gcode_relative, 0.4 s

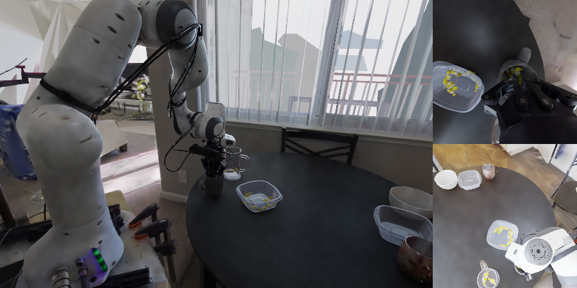R 511 213 80, -3 2 -100, -33 94 3, 15. Camera 21 -518 611, 53 76 -38, 82 -57 1

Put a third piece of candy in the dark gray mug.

G91 G1 X0.8 Y-0.7 Z0.4 A-0.1 B0.1 C-0.1 S0.0
